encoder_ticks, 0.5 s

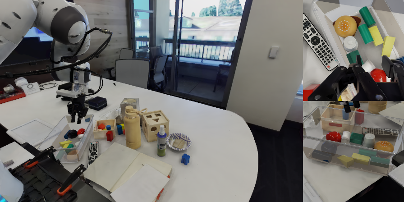R joints -20 49 45 -115 -33 122 37, 427 218 161, -41 -6 -91, -13 99 -1, 40. Camera -10 -539 653, 78 45 -44, 49 -87 -1
1816,2600,2559,743,1675,3431,2468,40

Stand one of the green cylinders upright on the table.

1868,2727,2549,800,1602,3364,2250,40
